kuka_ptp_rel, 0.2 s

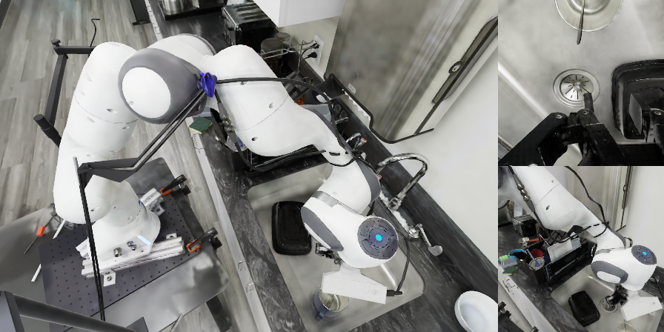R joints -15 36 -32 -111 48 134 -126, 467 -408 73, 20 14 -97, -73 69 -5, 41. Camera 120 -489 841, 32 51 -80, 85 -53 0

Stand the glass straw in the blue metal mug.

PTP_REL {A1 8.53, A2 -6.90, A3 -3.35, A4 -7.06, A5 -7.70, A6 5.10, A7 8.29}
GRIP(40.5)
